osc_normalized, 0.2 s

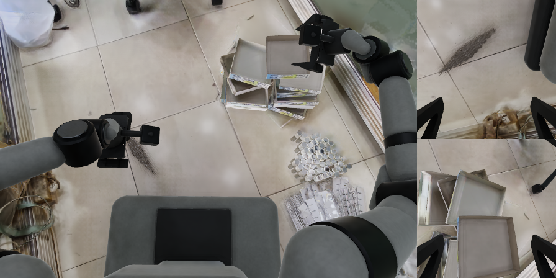R 584 -271 325, 37 61 -69, 90 -6 43, 89. L 305 190 276, -1 2 -100, -100 -4 1, 89. Camera 123 -39 944, 30 1 -95, 2 -100 0

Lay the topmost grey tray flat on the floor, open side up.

[0.008, 0.091, -0.183, -0.111, 0.140, -0.026, -0.98, 0.000, 0.000, 0.000, 0.000, 0.000, 0.000, -0.98]
